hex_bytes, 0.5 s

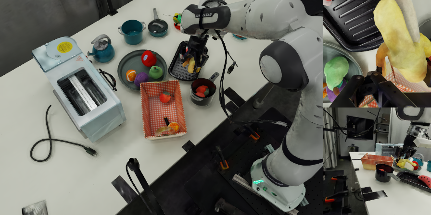R 119 932 680, -20 94 -29, 70 -7 -71, 60. Camera 1059, -1 89 45, 100 1 0

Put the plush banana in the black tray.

92873882A800800800C44
